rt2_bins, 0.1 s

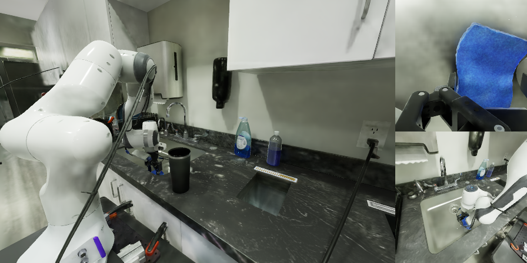R 475 279 -135, -1 0 -100, 7 100 0, 82. Camera -101 -460 400, 79 54 -27, 56 -83 -1

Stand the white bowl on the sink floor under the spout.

0 128 128 128 128 128 128 19
